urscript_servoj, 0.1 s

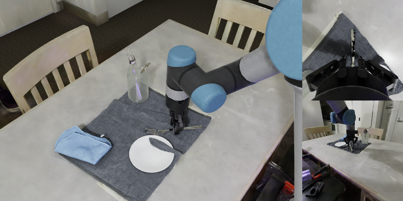R joints -201 -67 121 -144 -90 110, 515 -59 27, 1 0 -100, -75 66 -1, 34. Camera 161 497 803, 45 -54 -71, -77 -63 0
servoj([-3.5165, -1.1664, 2.1034, -2.5125, -1.5700, 1.9148])
rq_move(154)

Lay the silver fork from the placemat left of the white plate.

servoj([-3.5166, -1.1657, 2.1075, -2.5136, -1.5693, 1.9137])
rq_move(164)
